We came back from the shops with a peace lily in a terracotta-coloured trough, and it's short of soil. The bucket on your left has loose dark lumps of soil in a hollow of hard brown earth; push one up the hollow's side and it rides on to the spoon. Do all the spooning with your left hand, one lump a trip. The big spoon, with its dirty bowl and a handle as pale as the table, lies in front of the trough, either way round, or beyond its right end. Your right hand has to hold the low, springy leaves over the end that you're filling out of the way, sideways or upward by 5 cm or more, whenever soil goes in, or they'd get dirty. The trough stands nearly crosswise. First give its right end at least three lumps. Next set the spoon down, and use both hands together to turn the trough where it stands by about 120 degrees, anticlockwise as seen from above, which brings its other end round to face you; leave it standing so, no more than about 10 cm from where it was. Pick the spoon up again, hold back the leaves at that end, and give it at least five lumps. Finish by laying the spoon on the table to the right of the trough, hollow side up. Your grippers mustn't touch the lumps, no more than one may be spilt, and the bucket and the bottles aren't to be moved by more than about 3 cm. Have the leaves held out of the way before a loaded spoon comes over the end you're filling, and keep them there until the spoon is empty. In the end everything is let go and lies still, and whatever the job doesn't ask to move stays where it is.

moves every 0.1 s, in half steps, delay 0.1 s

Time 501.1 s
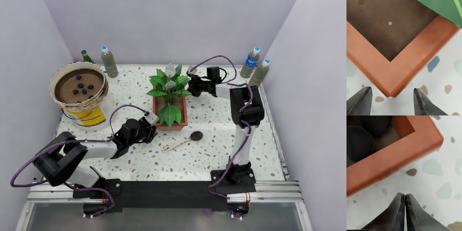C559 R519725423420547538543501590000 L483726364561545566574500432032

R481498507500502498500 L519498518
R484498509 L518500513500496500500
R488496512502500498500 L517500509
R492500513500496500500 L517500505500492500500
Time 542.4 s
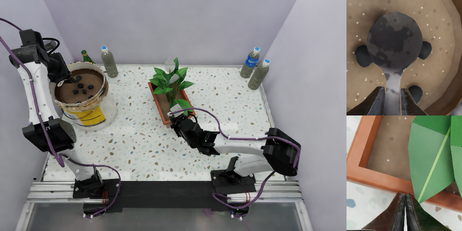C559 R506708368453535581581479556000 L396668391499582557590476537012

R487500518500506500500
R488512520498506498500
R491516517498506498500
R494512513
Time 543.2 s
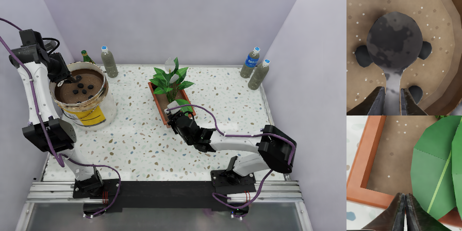C559 R503707371455535582582478554000 L396668391499582557590476537012

R500522502
R502522500
R506522499
R506522499
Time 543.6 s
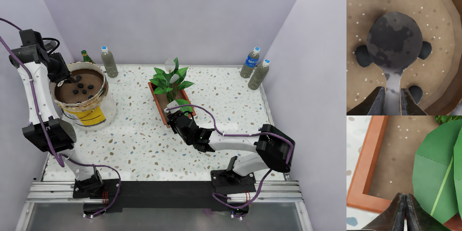C559 R502707372455534583582479553000 L396668391499582557590476537012

R506524499
R506524499
R507520497
R505512497
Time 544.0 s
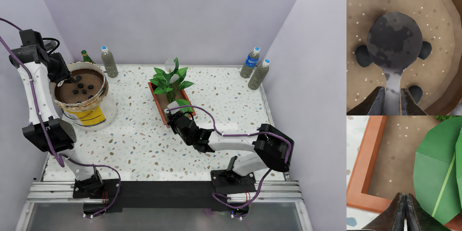C559 R503708372455534583582480553000 L396668391499582557590476537012

R505512497
R505512497
R505512497497500495500
R505512497497500495500
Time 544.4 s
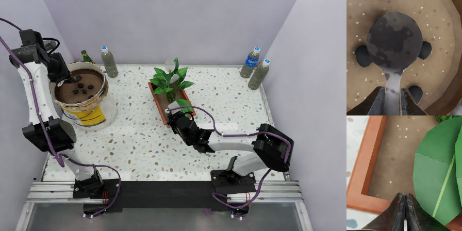C559 R503708372455533583583481552000 L396668391499582557590476537012

R505512497497500495500 L497508506
R505512497497500493500 L496514511496500499490
R505510497497500493500 L496514511
R503510496497500493500 L493516515
R503510496497500493500 L493520517494500499490
R505510497497500493500 L493522519
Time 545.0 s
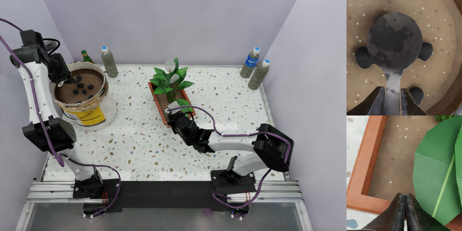C559 R503708372455533583583481552000 L396669392499583556590476537012

R503510496497500493500 L492522521
R505510497497500493500 L492518521496500499490
R505510497497500493500 L493512519
R503510496 L493510519
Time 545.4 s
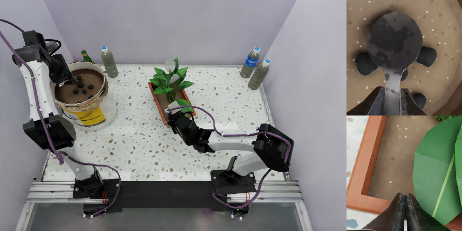C559 R503708372456533583583481552000 L396672393500584554589476538012

R503510496 L493508515
R503508496 L494504511
R503510496 L496504510
R503508496 L496504510
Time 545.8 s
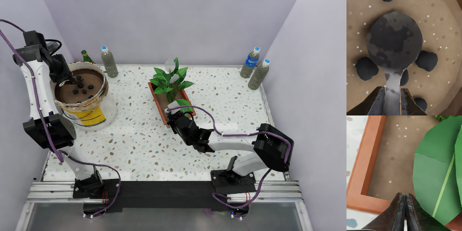C559 R503708372456534583583480552000 L395673394500584554589476538012

R503508496 L496504510
R503508496 L496504510
R502508498 L497502508
R502508498 L497498504
R503508496
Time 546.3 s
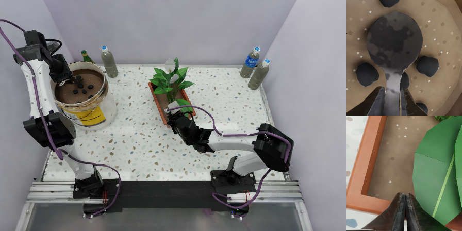C559 R503708372456534583583480552000 L395673395500584554589476538012

R503508496
R503508496 L500498498
R503508496
R502508498
R502508498
R502508498
R503508496
R503508496
R503508496
R503508496
R502508498
R502508498
R502508498
R504508499498500498514
R506508499498500498507
R508508499498500500508
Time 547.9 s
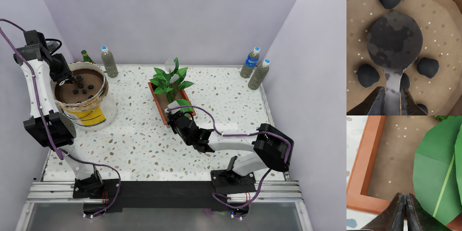C559 R503708372457533584584480551005 L394673396500584554589476538012

R505510497
R506508499496496499507
R508508499496496501506
R508508499496496501509
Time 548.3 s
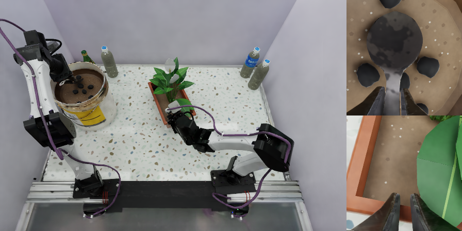C559 R504708373458533584584480550010 L394673395500584554589476538012

R509508497496496501506
R508508499496496501509
R509508497495496503505
R509508497495496503508
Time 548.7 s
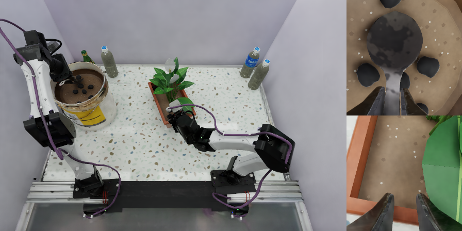C559 R505708374458534584584481550019 L395673395500584554589476538012

R509510497495496503505
R509508497495498503509
R509508497495496503506
R511508498497496504509
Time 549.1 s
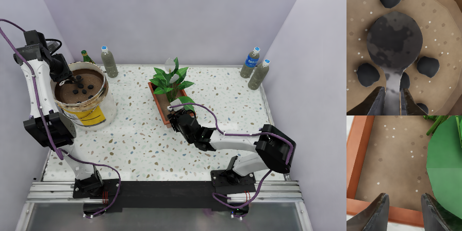C559 R505708374458534584585482550027 L395673395500584554589476538012

R509510497497496504505
R509508497497496504508
R509510497497496504505
R511510498497496504509
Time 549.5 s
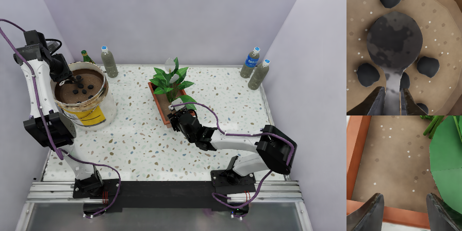C559 R506708375458534584585484550035 L395673395500584554589476538012

R511510498497496504506
R509508497498496502505
R505510495
R505510495
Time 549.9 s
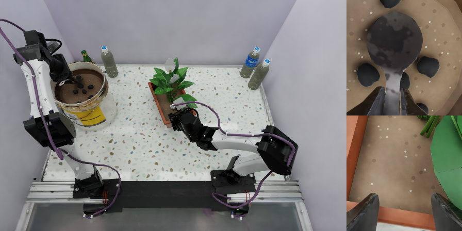C559 R507708375458534584586486549041 L395673395500584554589476538012

R505510495
R505508495
R505510495
R505510495
R503508494
R503508494
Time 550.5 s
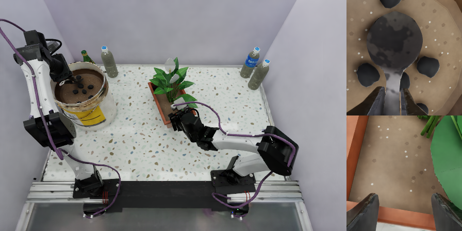C559 R507708375457534584586487550042 L395673395500584554589476538012

R501508496
R503508496
R503508496
R503508496
R504508499498500498500
R506508499
R506508499496502501506
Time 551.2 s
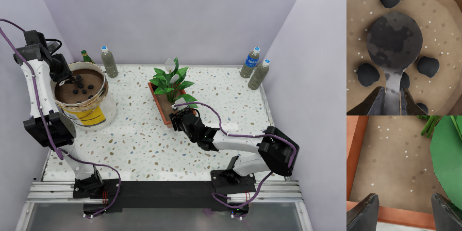C559 R507708375456533583586487550042 L395673395500584554589476538012

R506508499496502501506
R506510499493504505500
R504510499493504507500
R502512498490506510500
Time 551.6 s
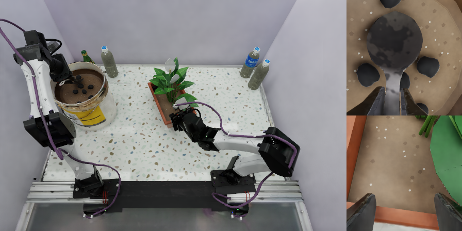C559 R508708375456533584586490549046 L395673395500584554589476538012

R503512496490506512500
R503512496487508514500
R503514496487508518500
R502510498487508518500
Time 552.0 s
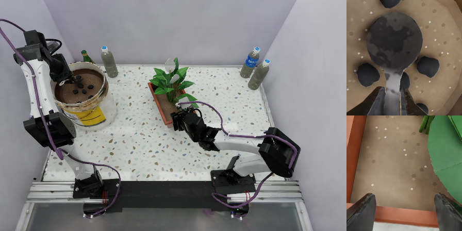C559 R508709375457533584588497547046 L395673395500584554589476538012

R502506498486508520500
R502504498487506516500
R500502500487506516500
R502504500490506512500
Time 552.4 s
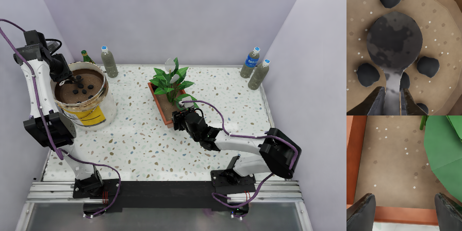C559 R509709375456534583589506545047 L395673395500584554589476538012

R502504500492504509500
R504506501493504505493
R508506501495504503493
R508506501495504503489
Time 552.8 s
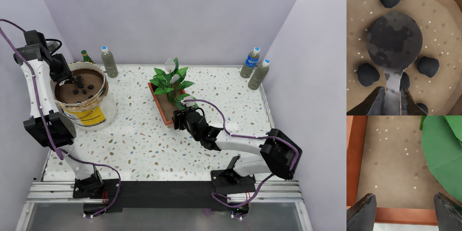C559 R509709375456534583590510544043 L395673395500584554589476538012

R506506501495502503494
R508506501495502503490
R506508501495502503494
R508508501495502503490
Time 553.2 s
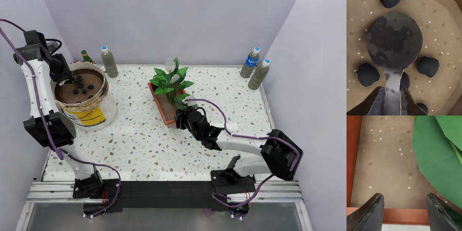C559 R511709376456534583590510543031 L395673395500584554589476538012

R506508501496502501494
R508508501496502501490
R506508501496500501494
R508508501496500501490
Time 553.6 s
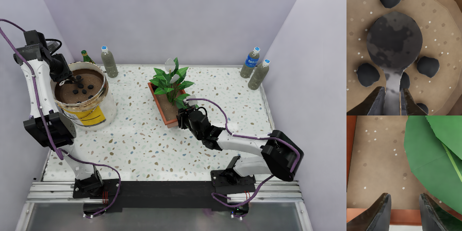C559 R512709377457534584590511542020 L395673395500584554589476538012

R506508501498500502494
R508508501498500502493
R506508499
R506508501
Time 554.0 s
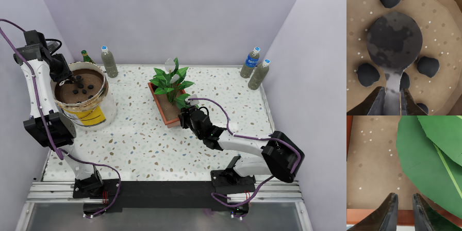C559 R513709377457534584590512542010 L395673395500584554589476538012

R504508501
R506508501496500497493
R506508501496500497493
R504508501
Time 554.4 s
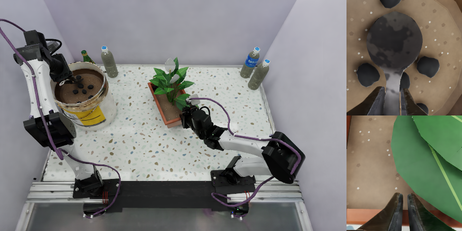C559 R514709377456534583590513542002 L395673395500584554589476538012

R502508498
R502508498
R502508498
R502508498
R504508499
R502508498
R502508498
R504508499 L497498506
R502508498 L492500513
R502508498 L486500520
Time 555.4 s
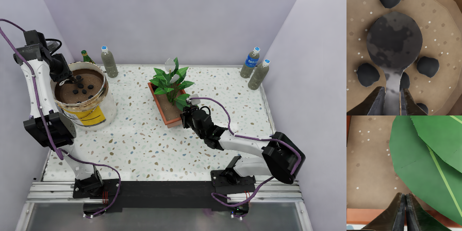C559 R514709378456534583590513543000 L394673395500584554589476538012

R502508498 L484512524498498498490
R502508498 L481526525494498497490
R502508498 L480534523492498497490
R504508499 L480526523
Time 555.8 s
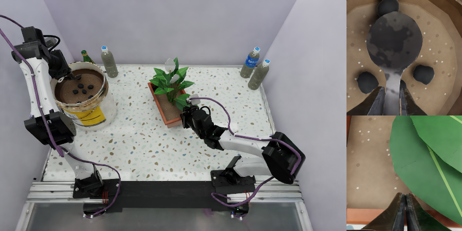C559 R514709378456534583590513543000 L393670398499582557590476537012

R502508498 L481522519496498497490
R502508498 L481522515
R502508498 L484522513496498497490
R504508499 L483520517
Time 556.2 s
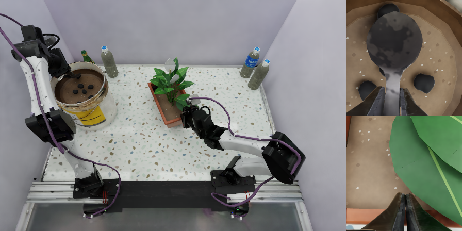C559 R514709378456534583590513543000 L392670401498582558590476537012

R502508498 L483520517498498498490
R504508499 L485518514
R504508499 L488514508498498500490
R502508498 L488510508
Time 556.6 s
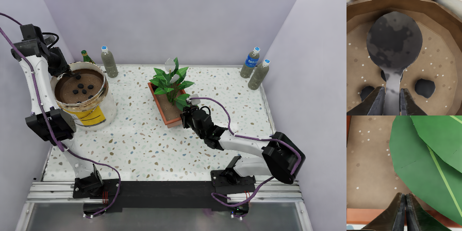C559 R514709378456534583590513543000 L391670402498581558590476537012

R502508498 L488506508502498500490
R504508499 L488502510
R504508499 L488502508502498500490
R502508498 L488496510504498501490
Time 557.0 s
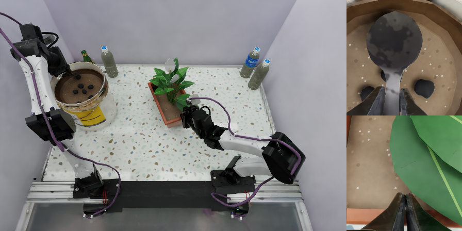C559 R514709378456534583590513543000 L391669402497581559590476537012

R502508498 L488494510504498501490
R504508499 L488492510506498501490
R502508498 L488492510506498501490
R502508498 L489500506506498503490
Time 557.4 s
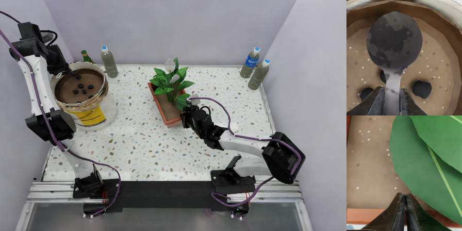C559 R514709378456534583590513543000 L391667402497579561590476536012

R502508498 L491500505507498505490
R502508498 L493500503512500510490
R504508499 L496494499516500515490
R502508498 L498486500525500522490
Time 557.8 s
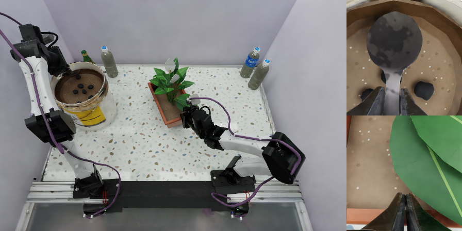C559 R514709378456534583590513543000 L391669402496579561590476537012

R502508498 L497478506531502530490
R502508498 L496484510535502532490
R504508499 L495488515537502535490
R502508498 L490498521539502535490
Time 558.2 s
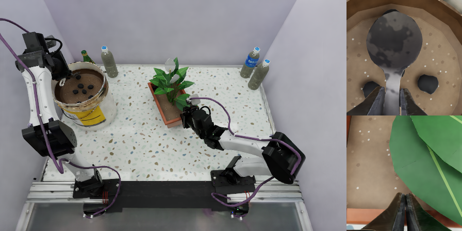C559 R514709378456534583590513543000 L393669398490573568592481534012

R502508498 L488504522538500537490
R504508499 L486504524538500537490
R504508499 L483498528539500535490
R502508498 L483490528537500533490
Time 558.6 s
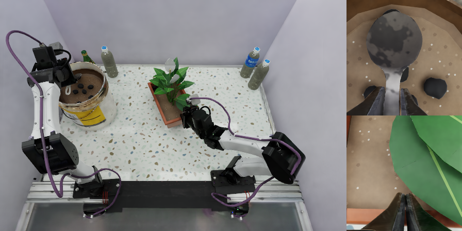C559 R514709378456534583590513543000 L395673396483563576595490530012

R502508498 L481484527530498525490
R502508498 L483486526529498523490
R502508498 L486490522529498523490
R502508498 L489500516526500525490
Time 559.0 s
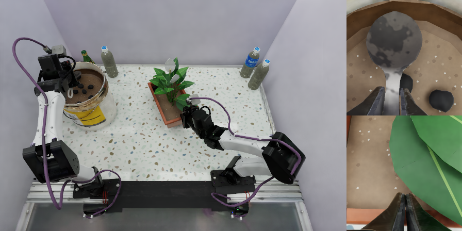C559 R514709378456534583590513543000 L394673398478552583596496528012

R502508498 L489496514521500520490
R502508498 L487486516520498516490
R502508498 L485480518516496511490
R502508498 L487486514513496508490
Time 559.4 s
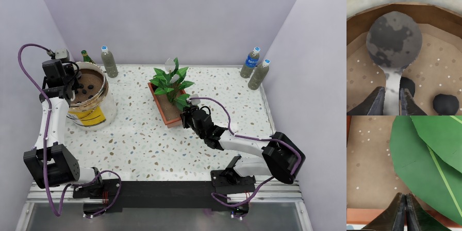C559 R514709378456534583590513543000 L394675398476546586596500527012

R502508498 L490492510509498508490
R502508498 L490494509509498508490
R502508498 L493496507507498505490
R502508498 L495494505505498505490
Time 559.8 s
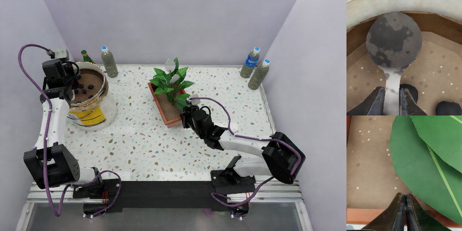C559 R514709378456534583590513543000 L393674399474543587596502528012

R502508498 L497492506
R502508498 L499494504
R502508498
R502508498
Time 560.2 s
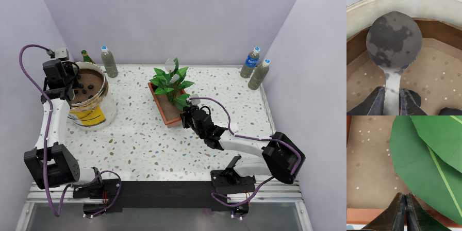C559 R514709378456534583590513543000 L393673400473540588596503528012

R502508498
R502508498 L500504498
R502508498 L500504498
R502508498 L500504498
R502508498 L500504498
R502508498
R502508498
R502508498
R502508498
R502508498 L502504498
R502508498 L502502498
R502508498
R502508498
R502508498
R502508498
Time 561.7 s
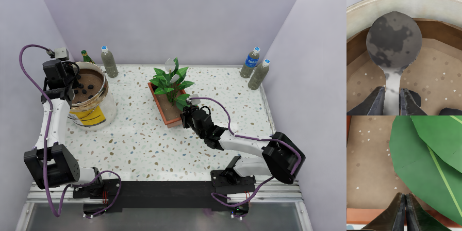C559 R514709378456534583590513543000 L393673399473540587596503528012

R502508498
R502508498
R502508498
R502508498 L512494500498500498490
R502508498 L523488498494500497490
R502508498 L539478495489500496490
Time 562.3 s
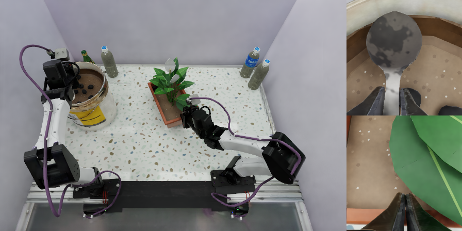C559 R514709378456534583590513543000 L394674399473542587596503528012

R502508498 L550462494485498493490
R502508498 L549452496485494493490
R502508498 L543464495483492493490
R502508498 L534492494477490492490
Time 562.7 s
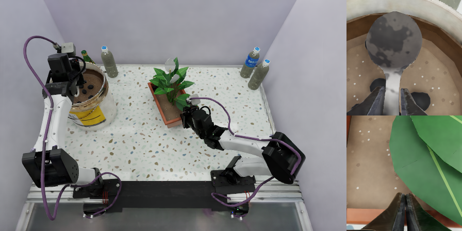C559 R514709378456534583590513543000 L403666399478545586597503523012

R502508498 L522514492475488494490
R502508498 L515516492479488494490
R502508498 L513510496483488495490
R502508498 L511502498487490496490
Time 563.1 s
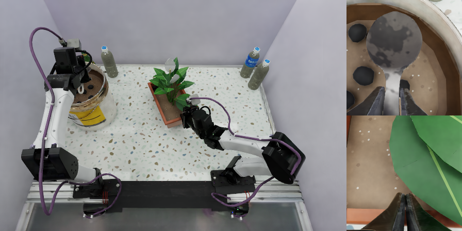C559 R514709378456534583590513543000 L408666397478553582597504524012

R502508498 L508496501490490496490
R502508498 L508496503490490496490
R502508498 L508498503490490496490
R502508498 L507498505492492497490
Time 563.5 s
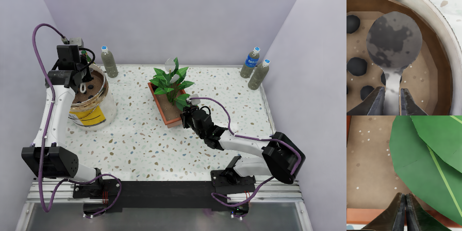C559 R514709378456534583590513543000 L411664396478557579597504524012

R502508498 L503502505494492497490
R502508498 L497506504494492499490
R502508498 L495504507496492499490
R502508498 L492502509498492500490
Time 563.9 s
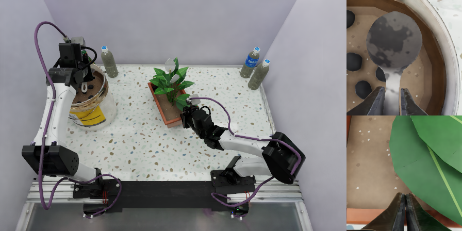C559 R514709378456534583590513543000 L413664396479559578597503524012

R502508498 L494500511498492500490
R502508498 L494500511498492500490
R502508498 L494500509500492500490
R502508498 L495502505
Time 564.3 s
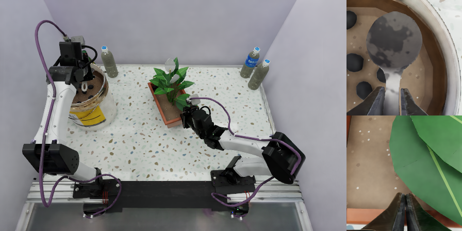C559 R514709378456534583590513543000 L412664397477559577597504526012

R502508498 L498502500
R502508498
R502508498
R502508498
